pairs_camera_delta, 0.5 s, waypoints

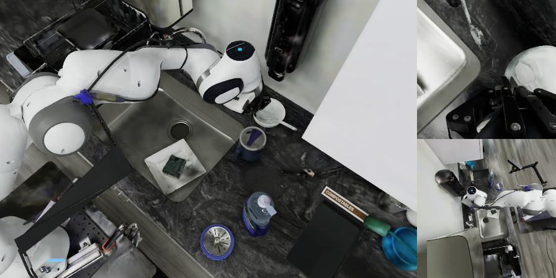R 158 -90 1014, 23 37 90, 96 -24 -15, 6. Camera 955, -2 -47 -88

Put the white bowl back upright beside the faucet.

position x=+8 y=+17 z=+25 rotation rx=+0.6 ry=-0.5 rz=-0.8 grip=-6
